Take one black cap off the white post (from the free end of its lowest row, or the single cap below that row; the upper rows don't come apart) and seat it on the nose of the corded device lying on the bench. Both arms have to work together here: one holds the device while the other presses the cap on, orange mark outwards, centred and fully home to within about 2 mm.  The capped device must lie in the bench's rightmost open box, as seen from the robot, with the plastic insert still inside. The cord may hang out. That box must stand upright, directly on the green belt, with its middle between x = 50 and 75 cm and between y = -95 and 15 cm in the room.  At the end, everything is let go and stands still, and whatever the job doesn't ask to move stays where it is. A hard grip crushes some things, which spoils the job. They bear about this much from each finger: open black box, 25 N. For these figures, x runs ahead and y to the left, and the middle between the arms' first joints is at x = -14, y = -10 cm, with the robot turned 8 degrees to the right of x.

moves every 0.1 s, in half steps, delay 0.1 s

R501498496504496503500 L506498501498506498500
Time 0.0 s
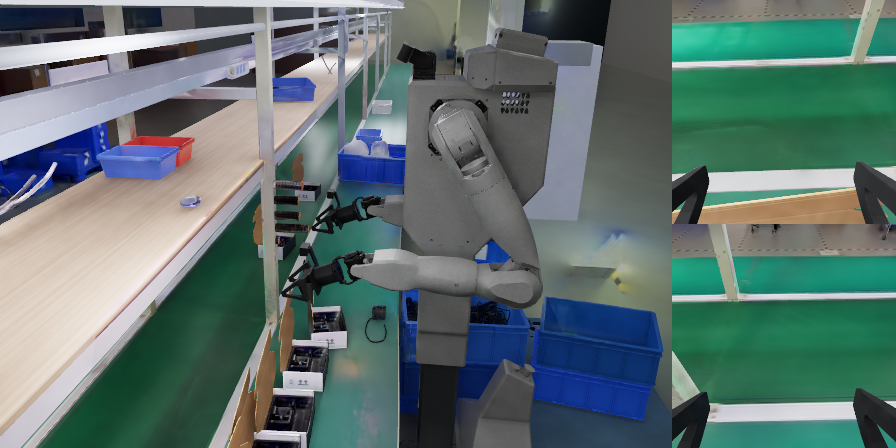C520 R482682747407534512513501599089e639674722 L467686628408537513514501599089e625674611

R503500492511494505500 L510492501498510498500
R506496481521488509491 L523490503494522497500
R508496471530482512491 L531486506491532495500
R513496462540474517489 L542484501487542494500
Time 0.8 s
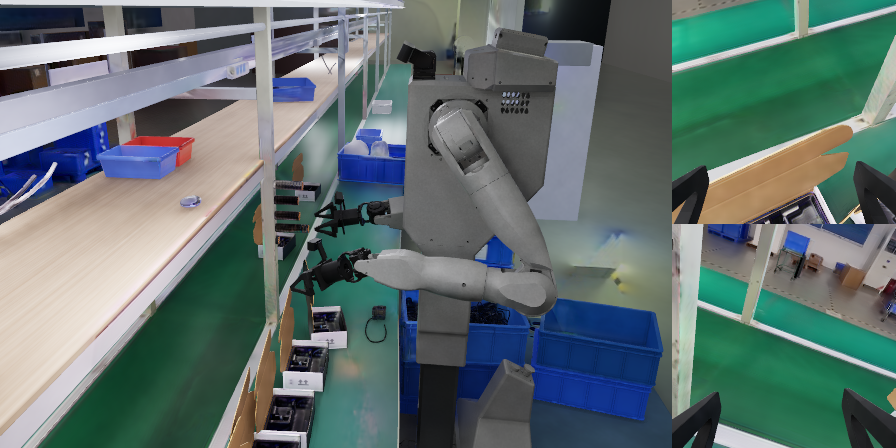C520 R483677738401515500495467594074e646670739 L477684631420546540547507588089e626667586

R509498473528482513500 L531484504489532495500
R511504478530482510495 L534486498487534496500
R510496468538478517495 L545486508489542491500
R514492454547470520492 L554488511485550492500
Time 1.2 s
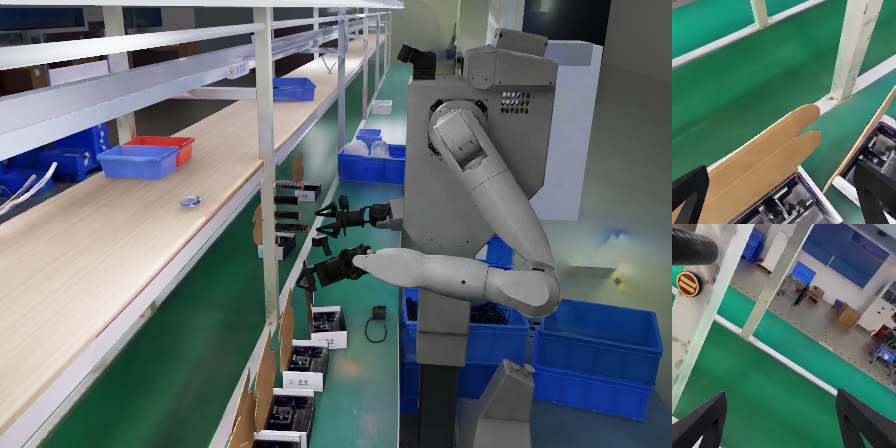C520 R484675733401506492490450586067e646669747 L482682631431551551564508577089e624662573

R513494460547472520495 L551492506483552492500
R511492460549472522492 L552500512483554492495e442436392
R513494458549470522494 L556506513485556490495e433436400
R511490460547470520491 L556512513483556490494e426436407
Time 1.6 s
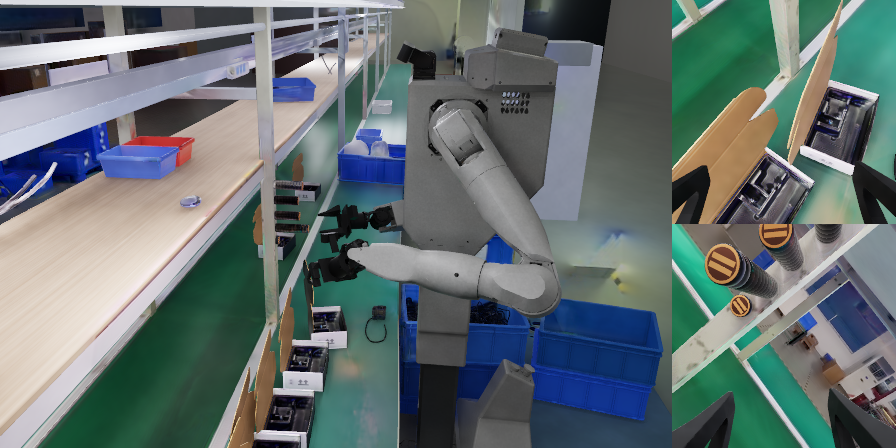C520 R487672722405497470485420558056e645665762 L494682635457561567587508549086e615651552

R509490461547472520495 L556516513483556490500e419438416
R509488459547472522492 L552516512485556492500e412442427
R511488458547470522495 L547514508485554492500
R510488465541474521500 L539512505485548494500
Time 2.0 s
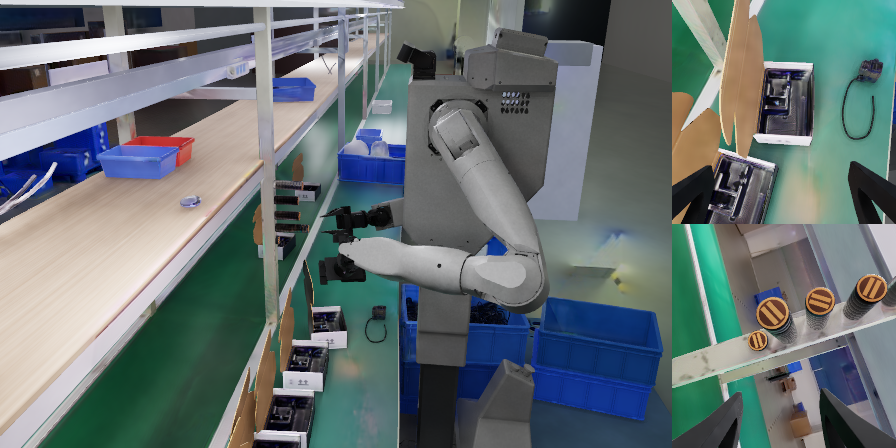C520 R490670714413496451490404526046e640662774 L506685638487569572599503515082e603642539

R508488469537478518500 L529506504487540496500
R505494477526484511500 L516500502492528499500
R504496485517488508500 L508500501494518501500
R501502494508494503500 L502500500496508501500
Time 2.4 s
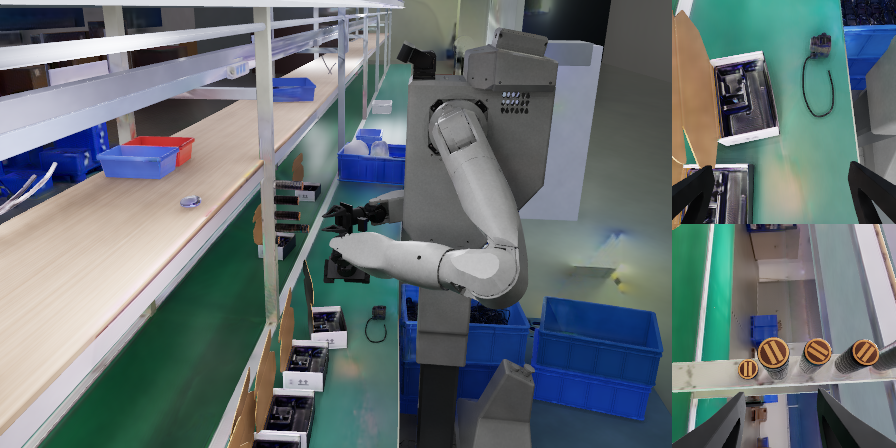C520 R491667708420498440500400504044e634660783 L512687640507573568600500491082e590636533

R502506498
R502506498
R502506498
R502506498
R502506500
R502506500
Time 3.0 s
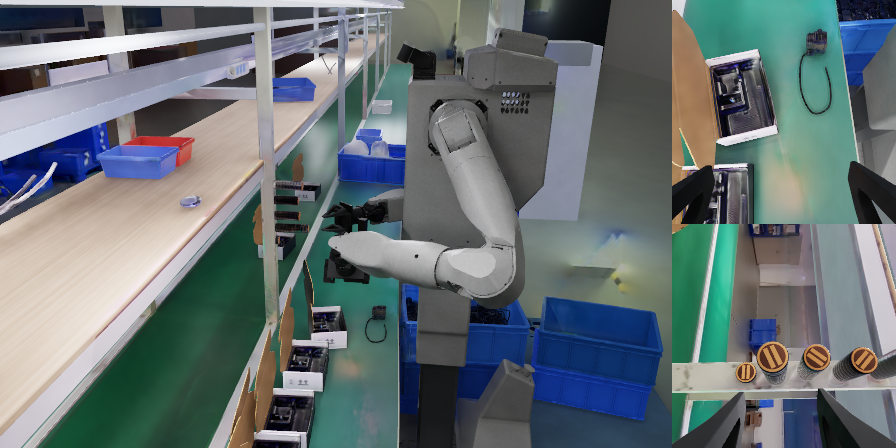C520 R491667708421498438501400501044e633659784 L512687640508574567599500488082e589636532

R502504500
hold
R489504493
R478506487
R465504482
R460500483
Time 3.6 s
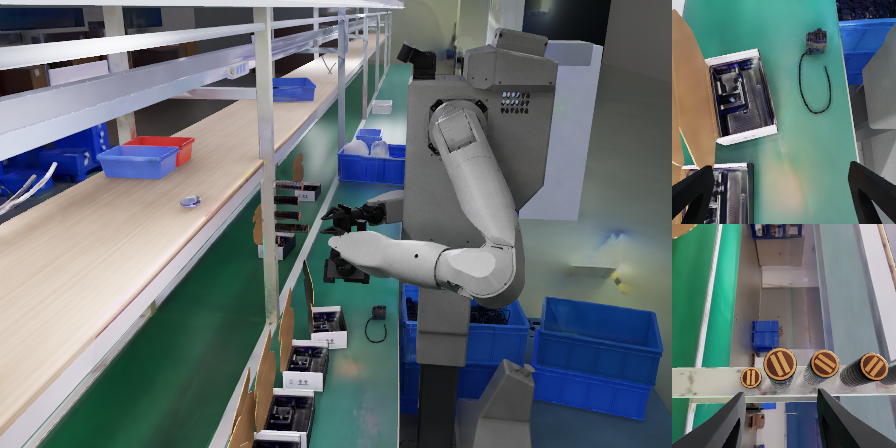C520 R489669705422500438500400501044e631661783 L512687640508574566599499488082e589636532

R464500484
R472500489
R481500490
R483502490
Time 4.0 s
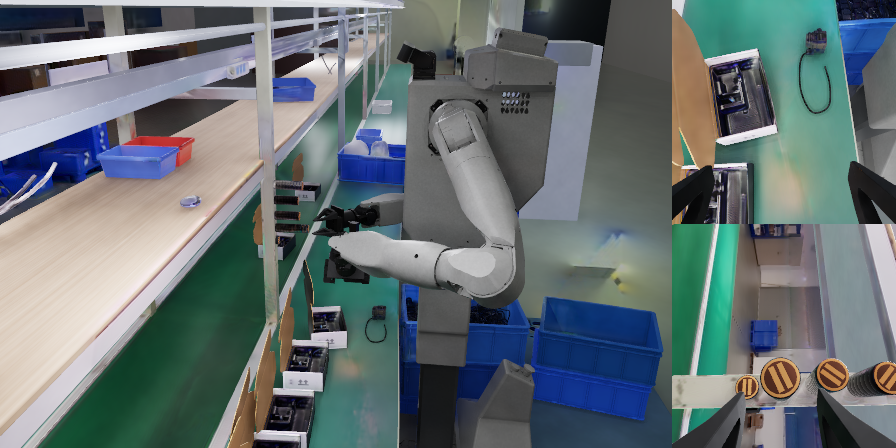C520 R483669703422499438500400501044e626665779 L512687640508574566599499488082e589636532

R485502490502500500500
R485500492
R487498496
R487500494
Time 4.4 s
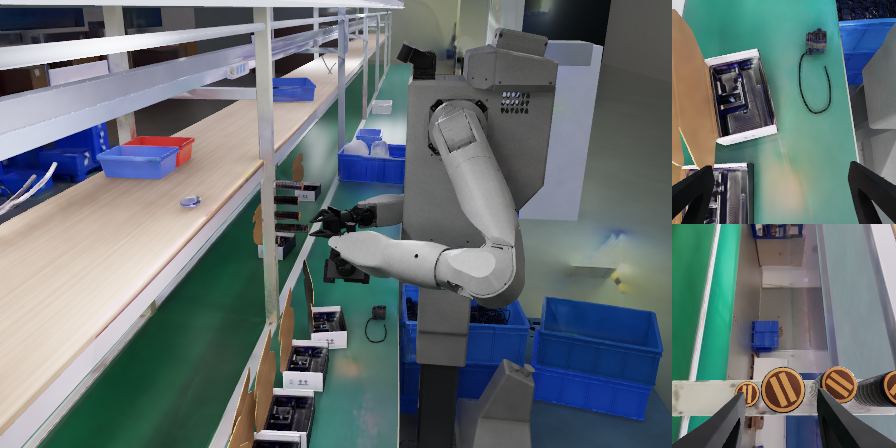C520 R481669701422500438500400500044e623667778 L512687640508574566599499488082e589636532

R487502492
R491500495
R496498501
hold
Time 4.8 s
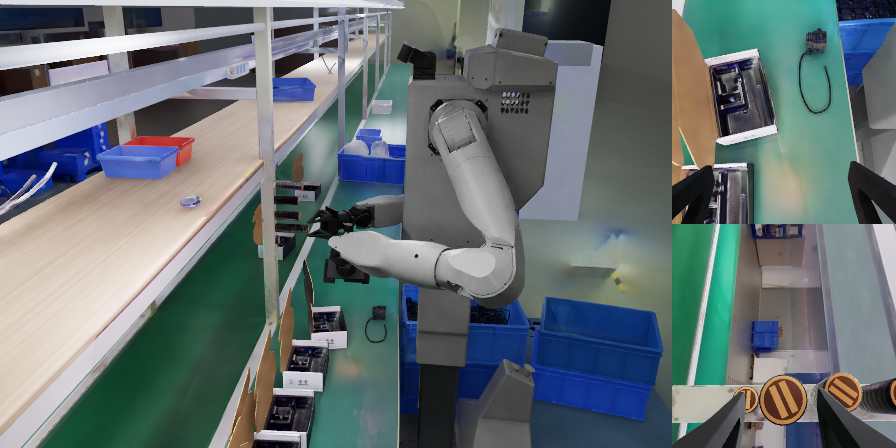C520 R479669700422500437500400501044e622668777 L512687640508574566599499488082e589636532

hold
R498500500500500500495
R498500500500500500495
R498500502500500500490
R500500500500500500490
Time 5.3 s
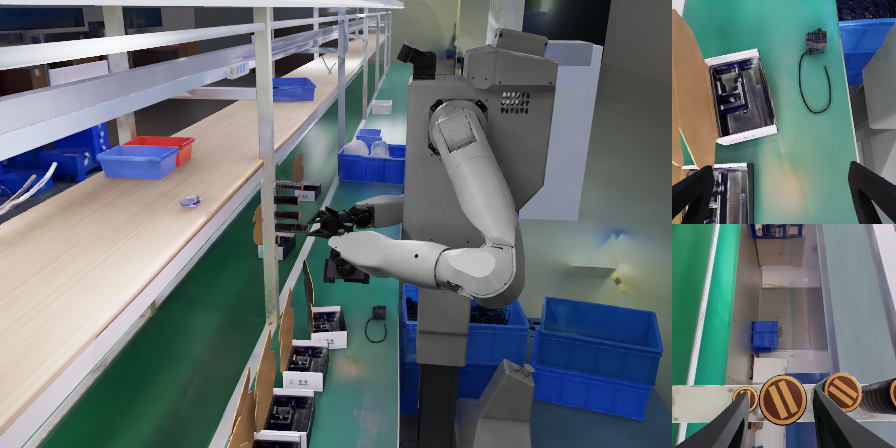C520 R479669700422500437500400501039e622668777 L512687640508574566599499488082e589636532

R500500500500500500490
R500500500500500500490
R500502500500500500490
R500502500500500500490
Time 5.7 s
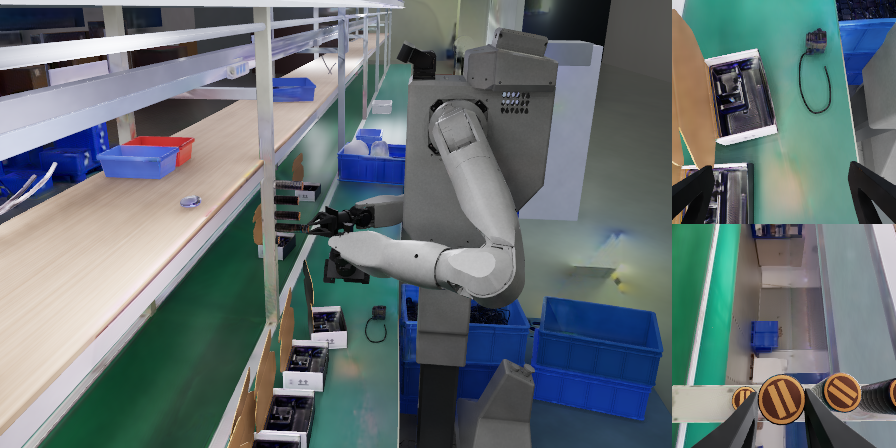C520 R479669700422500437500400501028e621668777 L512687640508574566599499488082e589636532

R498500500500500500495
R500500500500500500495
R502500500500500500495
R504500501500500500505
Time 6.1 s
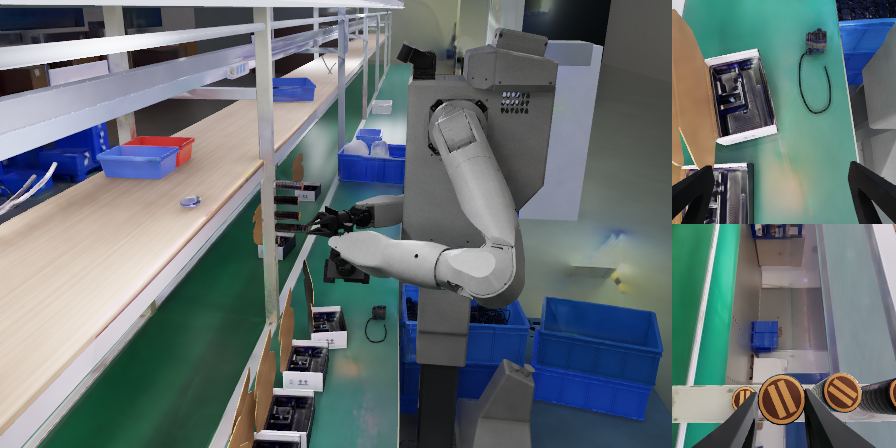C520 R479669700422500437500400501028e622668777 L512687640508574566599499488082e589636532

R514500500
R526500497
R536504499499500494500
R549510502496498486500
R552524512494494470500 L500500502
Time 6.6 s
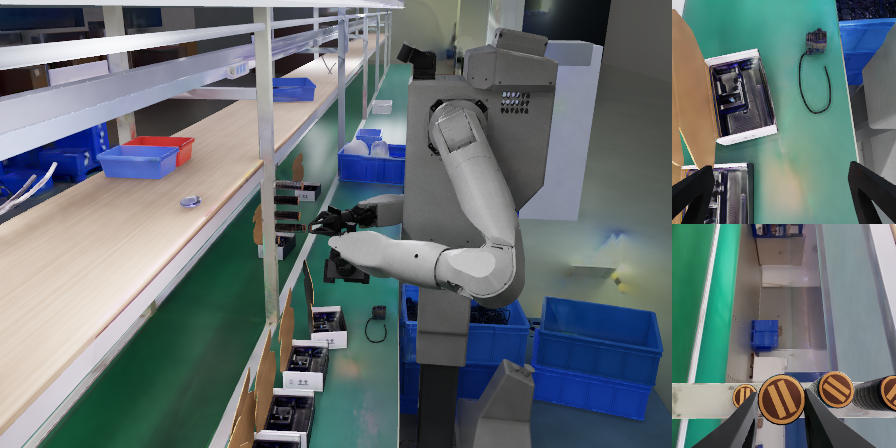C520 R483669700422501438498400501028e624666778 L512687640508574566599499488082e589636532

R547532524491490461500 L502502502500504500500
R543538535490488451500 L506512515498516502500
R539544539489486443500 L509522525495524505500
R537544540488486441500 L502524530493528509500
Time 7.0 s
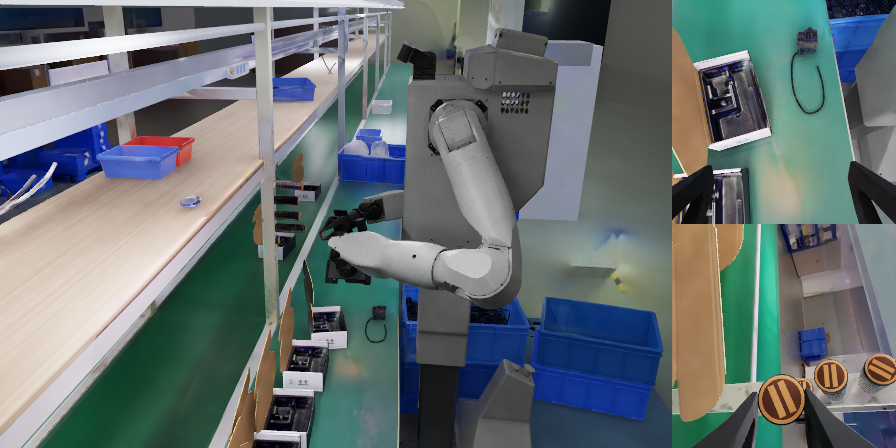C520 R492678705430520432467406507028e629660785 L515690642514575565598499481082e586637533

R521524525494492467500 L494518529495528509500
R521526525494492467500 L494520533495530509500
R514518514495494474500 L496518533495526507500
R519528526493492465500 L501522540495530509500
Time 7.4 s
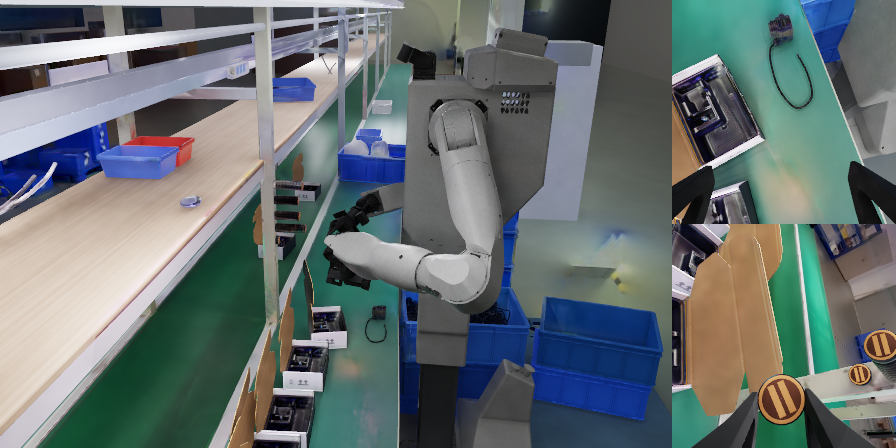C520 R497684710443535426440421509028e628655793 L517695647524579556592501460082e577642536

R509514521495496476500 L499520536497528508500
R518526530493492465500 L502528544495534509500
R511518521495496476500 L499520538497530506500
R516528530493494465500 L505534554493542509500
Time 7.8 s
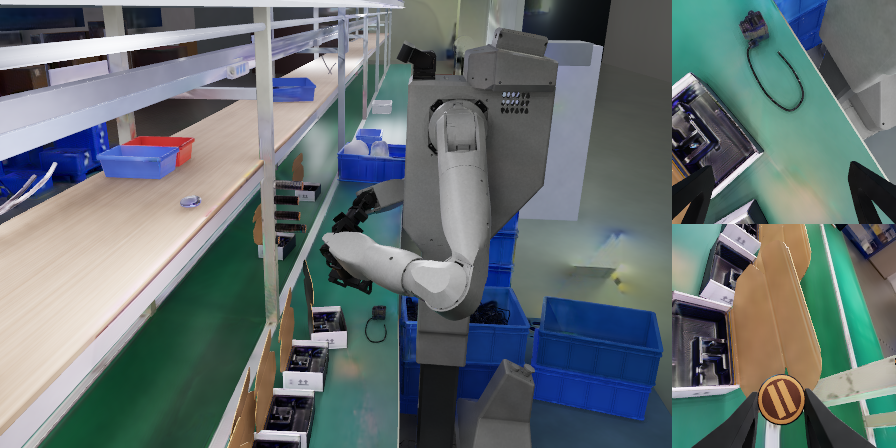C520 R501689714456542421424436509028e625652798 L520701653532583546580502441082e570650544

R525538537490490451500 L508542565491554511500
R530544543488488439500 L512554581490562513500
R523546554490488441500 L512550593492564515500e410552598
R522542550488488441500 L510546595494556517500e411538592
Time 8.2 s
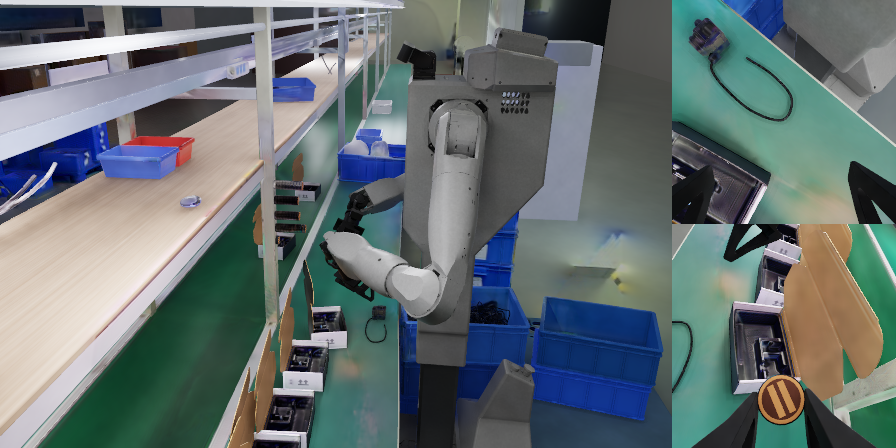C520 R507696719475547416407463507028e620649802 L524709661540587529558500419082e561658554

R524544547488490441500 L512548591494554517500e415530590
R524544545490490439500 L510552593494548519500e427530594
R524542545488488439500 L516544607498542518500e440532598
R520542546488490441500 L517536605502536518500
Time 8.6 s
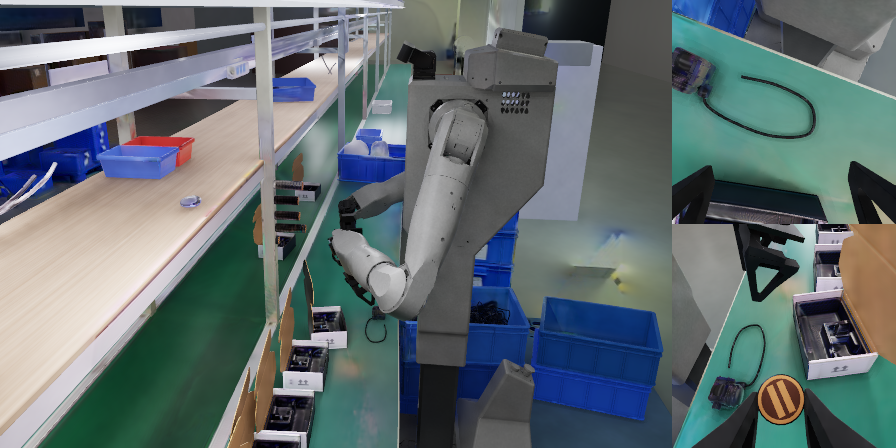C520 R515706729508543410401512497028e611650804 L529721678538592509524500403082e547665572

R516542544488492441500 L518534596502534516500
R517538536487492447500 L522540592500532514500e457516588
R512532531488492453500e447508497 L528542591500532512500e453510591
R507520519492496469500e455494508 L517532587502530514500
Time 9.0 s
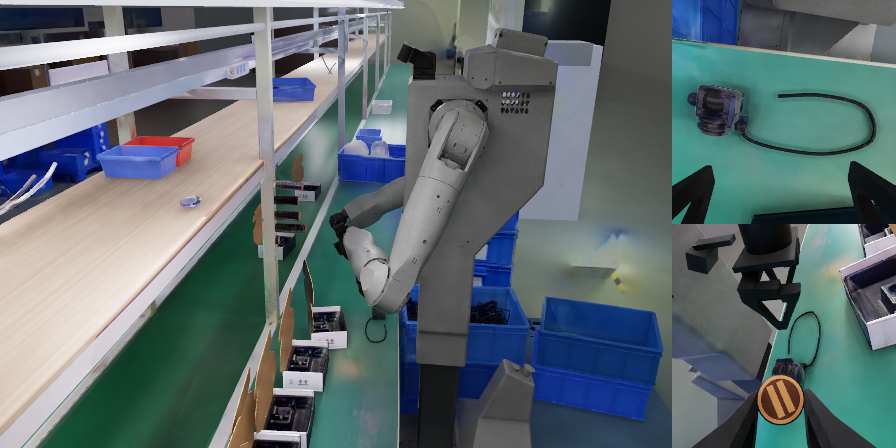C520 R520714737528530409412546488028e603653802 L534729693530596501503500400082e541669587

R500512518497496478500 L500524581504526516500
R490498519501500492500 L508518560503518508500
R491498507 L513514541501512504500e471494540
Re486482518 L507504521e474490519
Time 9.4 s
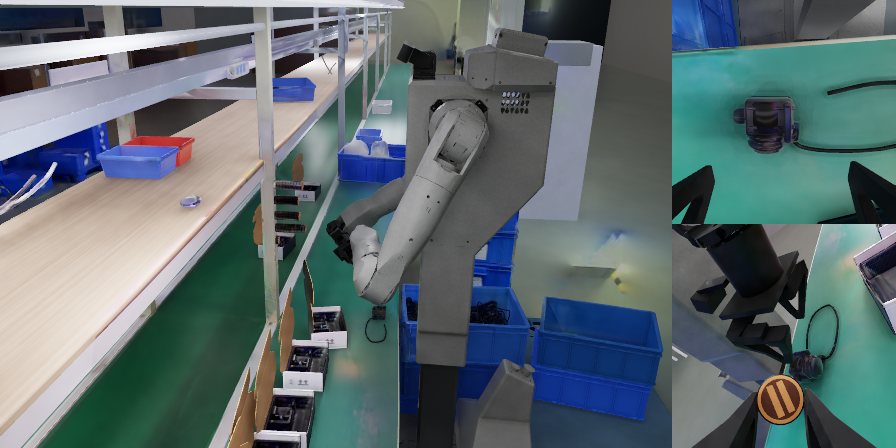C520 R521717740535522409421559484028e596653803 L537735707521598496484500401082e535671601

Re486484516 L495500507
R502498504 L483494508
R489492507 L495498505
hold
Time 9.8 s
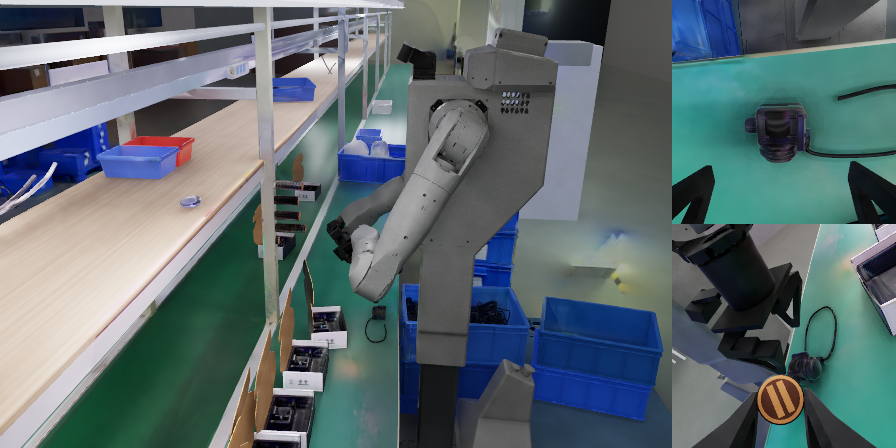C520 R520716740534522408421559485028e595651804 L538736709521598496481500402082e532670603

R509504495
R504500498
hold
hold
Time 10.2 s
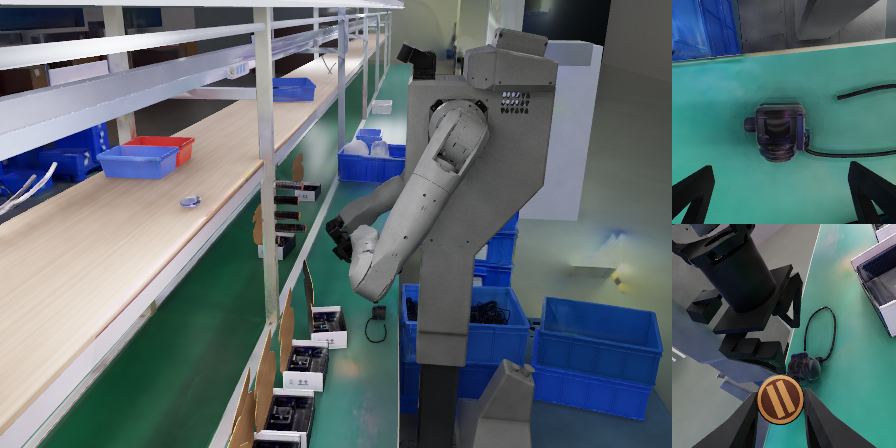C520 R520716740534522409421559484028e595651805 L538736709521598496482500402082e532670603

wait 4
L500514498
L501528496
L505542493
L511546493e500500498
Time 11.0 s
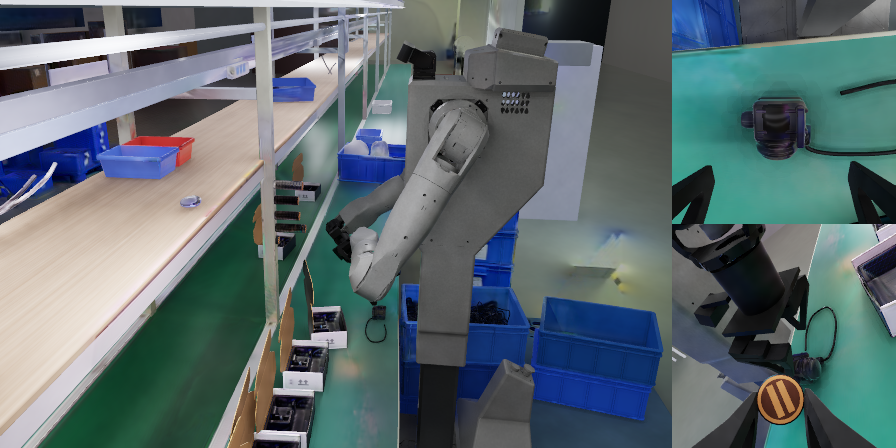C520 R521716740534522409421559484028e595651805 L536739709520598497483500401082e533670603

L515542492e498500500
L509532495
L502522502
L504518503
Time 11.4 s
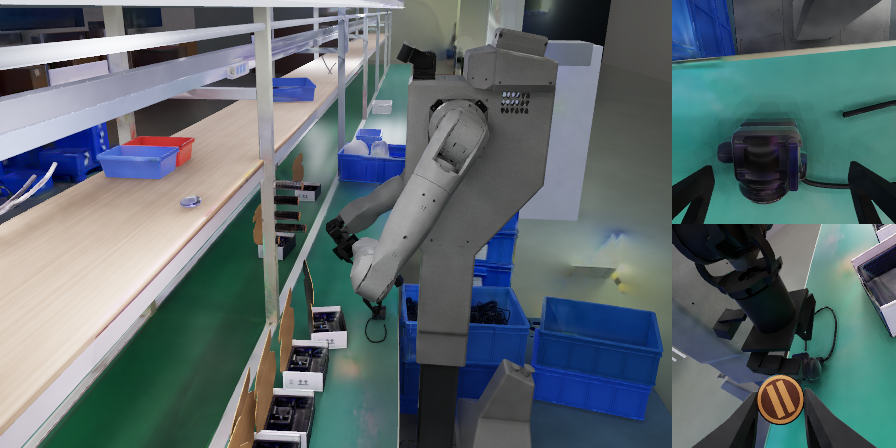C520 R521716740534522409421559484028e595651805 L539747707521598496483499401082e533670603

L508516503
L508514501
L510514501
L512516500
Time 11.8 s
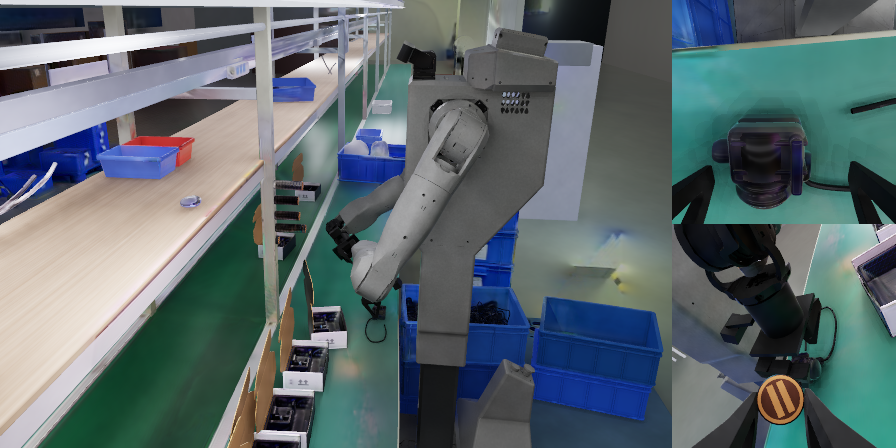C520 R521716740534522409421559484028e595651805 L538749707520598496483499401082e534671604

L510516501
L510510501
L508504501
L506500503
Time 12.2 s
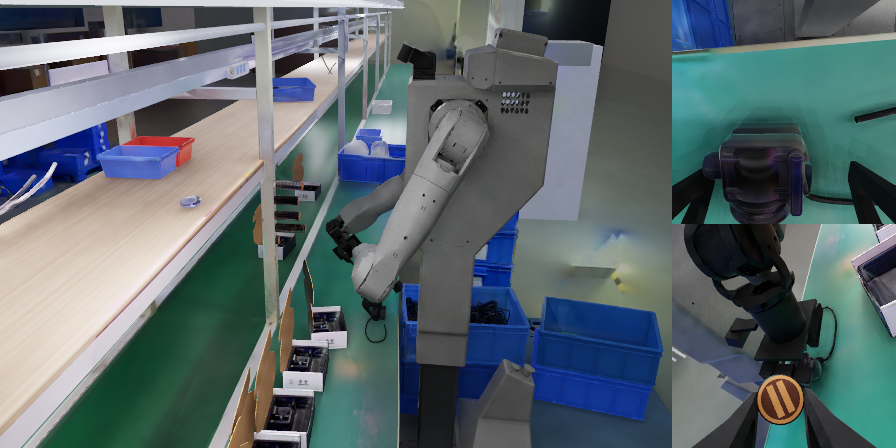C520 R521716740534522409421559484028e595651805 L538752707520598496483499401082e534671604

L506500503
L506500501
L504500499
hold
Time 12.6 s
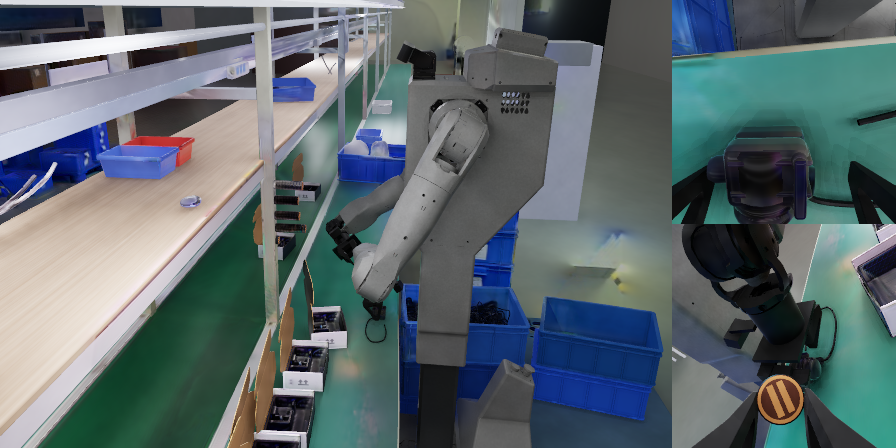C520 R521716740534522409421559484028e595651805 L539752707520598496483500402082e535671605

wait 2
L508500501
L516500502
L512500500500498500460
Re491492507 L508500501500498500460
Re491492507 L500498502500500500460
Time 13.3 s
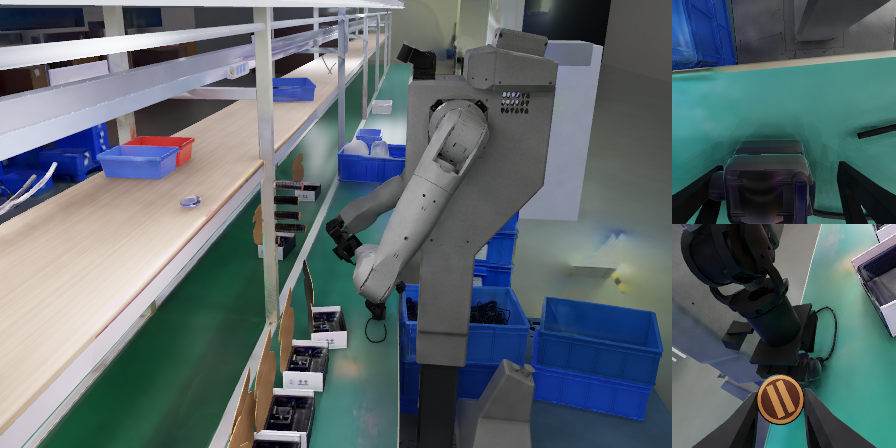C520 R521716740534522409421559484028e595650805 L541752707521598496482499402059e535672604

L498498502502500500460
R492498503 L496498502502500500460
L498498502500498500460
R504502498 L498492500
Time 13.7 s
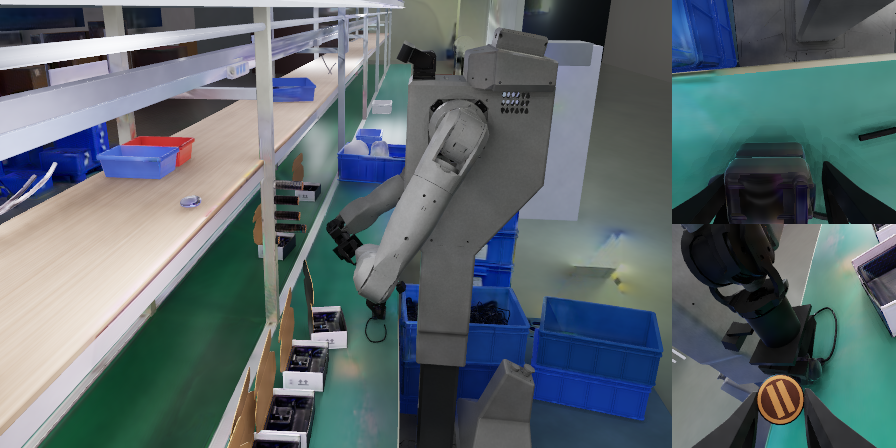C520 R521716740534521408421559484028e594650806 L541752707521598496483500402050e536672604

L498486500
L498472498502502502490
Re484482516 L494462499506504503490
Re480480519 L485452494516510512490
